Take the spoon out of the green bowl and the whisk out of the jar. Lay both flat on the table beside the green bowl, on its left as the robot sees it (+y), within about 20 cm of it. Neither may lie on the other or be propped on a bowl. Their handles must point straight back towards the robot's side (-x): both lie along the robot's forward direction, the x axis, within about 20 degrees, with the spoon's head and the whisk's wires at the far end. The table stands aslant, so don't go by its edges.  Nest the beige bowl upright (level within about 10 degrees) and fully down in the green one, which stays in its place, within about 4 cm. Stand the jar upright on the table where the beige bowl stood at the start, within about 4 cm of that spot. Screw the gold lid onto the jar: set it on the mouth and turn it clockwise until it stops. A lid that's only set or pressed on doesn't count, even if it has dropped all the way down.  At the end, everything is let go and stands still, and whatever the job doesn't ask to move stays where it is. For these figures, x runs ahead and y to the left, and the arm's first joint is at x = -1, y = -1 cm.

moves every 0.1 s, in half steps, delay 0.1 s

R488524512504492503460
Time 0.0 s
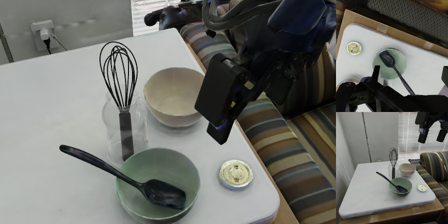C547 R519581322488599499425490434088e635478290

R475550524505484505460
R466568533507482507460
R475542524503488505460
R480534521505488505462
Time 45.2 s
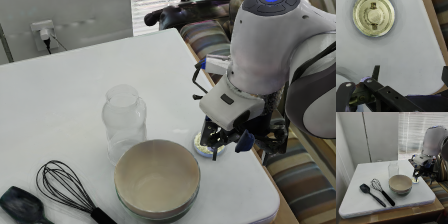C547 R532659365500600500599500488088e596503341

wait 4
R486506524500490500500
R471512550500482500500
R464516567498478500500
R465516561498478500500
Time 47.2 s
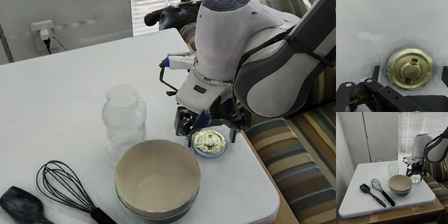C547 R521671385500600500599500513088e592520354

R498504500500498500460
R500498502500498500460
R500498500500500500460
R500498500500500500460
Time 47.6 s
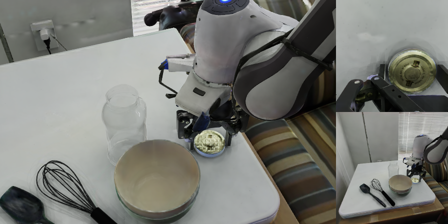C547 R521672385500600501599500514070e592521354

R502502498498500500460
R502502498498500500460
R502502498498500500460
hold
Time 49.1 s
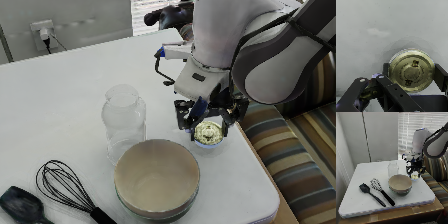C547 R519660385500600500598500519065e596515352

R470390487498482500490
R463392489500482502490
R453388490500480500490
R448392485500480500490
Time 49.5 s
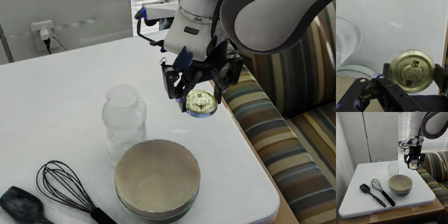C547 R513636383500600500595500532065e601503345

R449430487500484500490
R465468492500490500490
R473492493500494500490
R472488497502494500490
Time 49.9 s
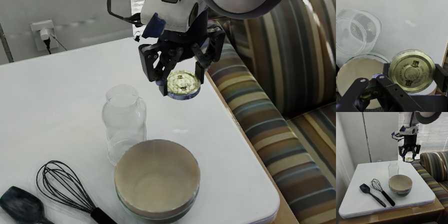C547 R504624380500600500591500542065e601501342

R478482498
R482486497502496500490
R484490499
R486490500500496500490
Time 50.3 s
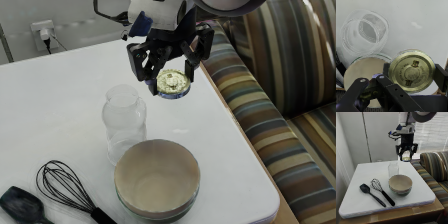C547 R500623379500600500589500545065e599502342

R484488497
R484488497502496500490
R488490500
R494494501
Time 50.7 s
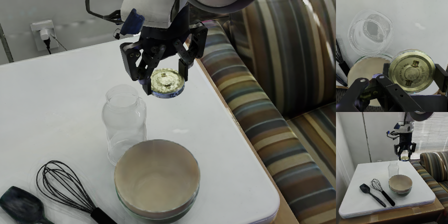C547 R498621378500600500588500547065e598503342

R497494504
R498494502
R498494502
R498494502
R500496502
R500496500
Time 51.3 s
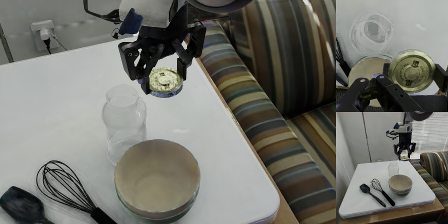C547 R497621379500600500588500547065e598503342

hold
hold
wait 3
R471504503
R440510506
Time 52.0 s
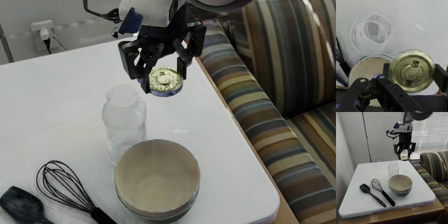C547 R497621379500600501588500547065e597503342

R442512506
R450514507
R456506510
R450508507
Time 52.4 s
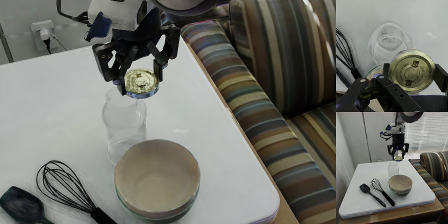C547 R486622379500600501588500547065e591510344

R465510504
R483516505
R493520505
R491524503
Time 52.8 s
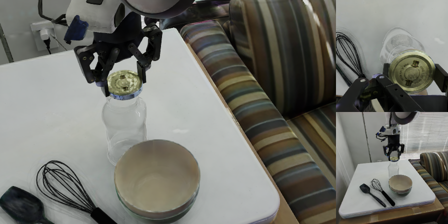C547 R480625380500600501588499547065e586516345

R489520502
R494510501
R498510502
R498514502
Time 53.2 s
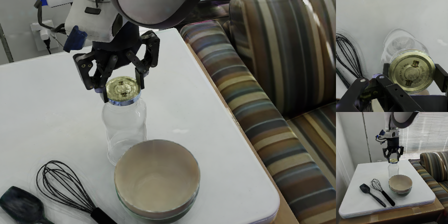C547 R479628380500600501588499547065e585518345

R498518502
R498520502
R500512502
R499512504
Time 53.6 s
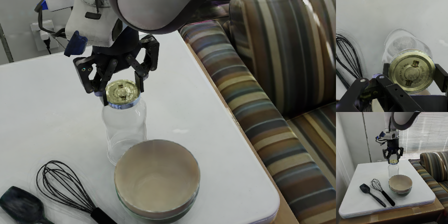C547 R479630380500600500588500547065e584519345

R499512504
R499512504
R499512504
R501512504
R501512504
R499512504
R499512504
R499512504
R501512504
R501512504
R499512504
R499512504
R499512504500546500490
R499512504500592500490
R502512502500602500490
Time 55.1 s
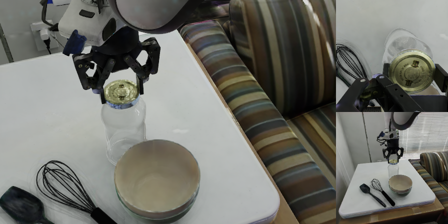C547 R479630380500600500597500524065e584519345

R503512496500602500490
R502510498500602500490
R503510496500602500490
R503510496498602500490
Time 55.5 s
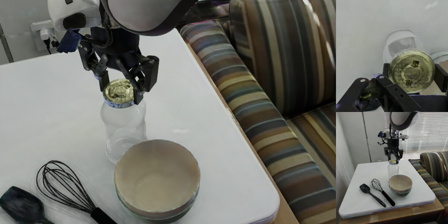C547 R479630381500600501585500447065e581517340

R500510498498602500490
R498504500500602500490
R498502498500600498490
R500502500502600500490
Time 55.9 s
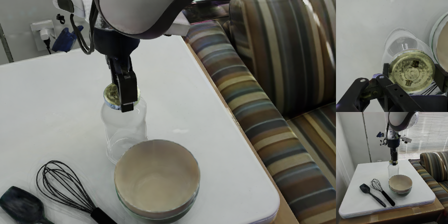C547 R479631380500600499521499402065e579517336

R500502500500602500490
R500502500500602500490
R498502500500602500490
R500502500502602500490
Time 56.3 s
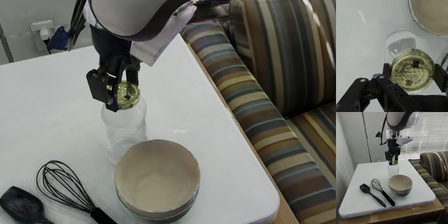C547 R479631380500600499445499416065e577516332

R500502500502600500490
R500502500500600500490
R500502500500602500490
R498502500500556500490
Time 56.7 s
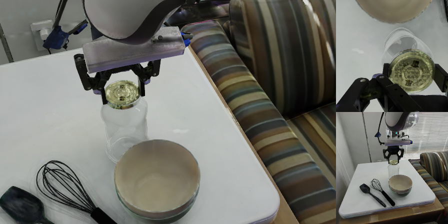C547 R479631381500600500402500480065e575516327

R497502495500510498490
hold
hold
hold
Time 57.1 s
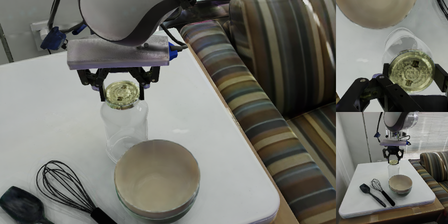C547 R479631380500600500400500495065e574516326

hold
R500504500500516500490
R500506500500534500490
R500506500500570500490
R500506500500598500490
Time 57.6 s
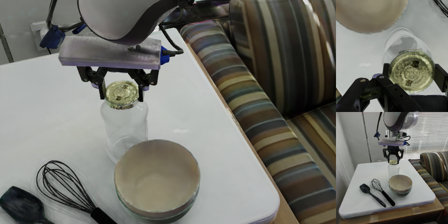C547 R479631381500600499401500516065e573516325

R500506498502558500490
R500506498502512498490
R500506500
R500506500
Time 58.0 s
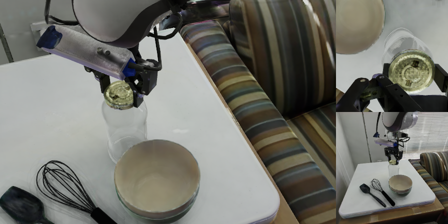C547 R479631381500600500413500548065e572516323

R500506498
R500506498
R500506498
R500506498
R500506498
R500506498
R500506498
R500506498
R500506498
R502484500
R502464502
R522458524
R541462546
R543482544
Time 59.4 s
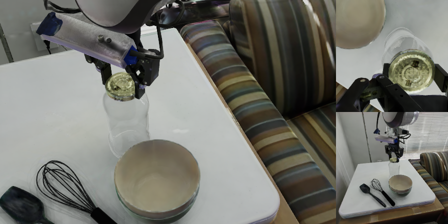C547 R481626383501600500413500549065e574514323

R536490539
R536488537
R541486542
R544490548
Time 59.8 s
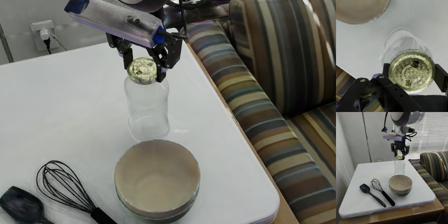C547 R490625392501600500413501549065e577511326

R539496543
R536498539
R534498536
R525496529
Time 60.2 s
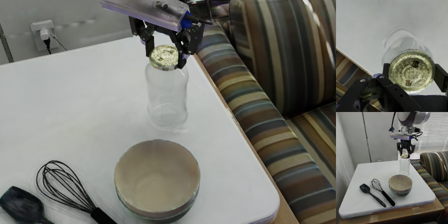C547 R499627402501600500413501549065e580510330

R524498525
R519498522
R515496519
R506494511
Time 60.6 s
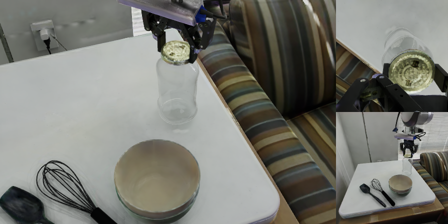C547 R504628406501600500413501549065e581510331

R501500504
R498506502
R498508502
R497506504
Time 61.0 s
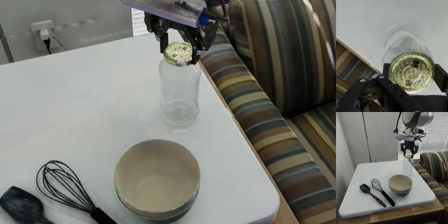C547 R505630407501600500413501549065e581510332

R497504504
R497504504
R497504504
R497504504
R497504504
R497504504
R497504504
R497502504
R497502504
R497504504
R498504502
R498504502
R498504502
R498504502
R498502502
R498502502500500502523
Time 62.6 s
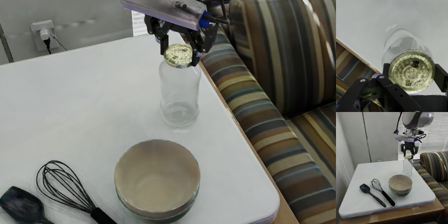C547 R505631407501600500413501549065e581511333

R498502502500500502523
R498504502500500502523
R498498502500500500515
R500492500500500500507
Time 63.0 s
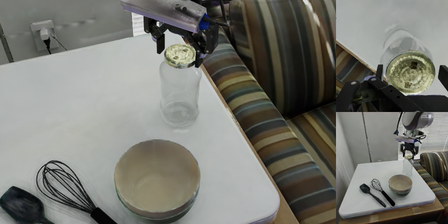C547 R505632408500600500413500549084e581512333

R502494498
hold
hold
hold
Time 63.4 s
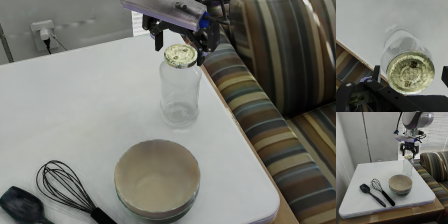C547 R505631408500600500413500549088e581511333

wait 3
R502464498
R505430497
R517406487
R524416480
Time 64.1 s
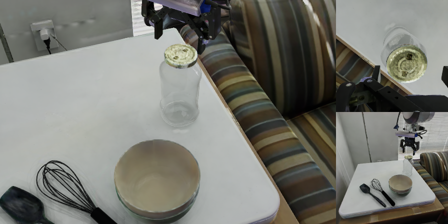C547 R505621407500600500413500549088e583507331

R517462487
R505494495
R500510502
R497504504
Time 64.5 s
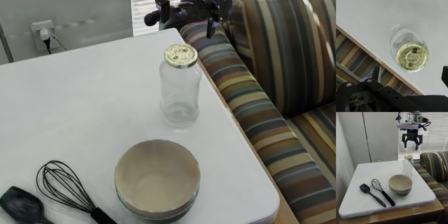C547 R508614405500600500413500549088e588501328

hold
hold
hold
hold
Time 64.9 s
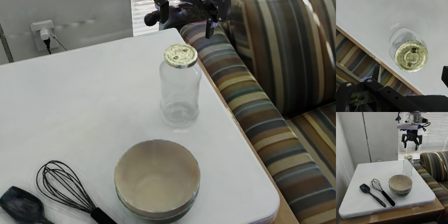C547 R508614405500600500413500549088e587502328

hold
hold
hold
hold
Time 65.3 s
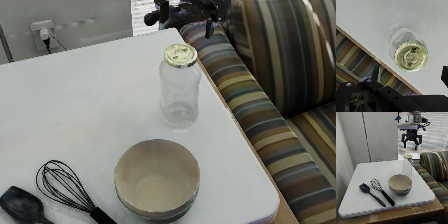C547 R508614405500600500413500549088e587502328

hold
hold
hold
hold
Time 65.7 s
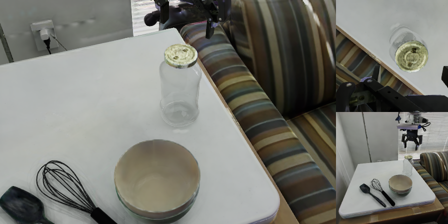C547 R508614405500600500413500549088e587502328

hold
hold
hold
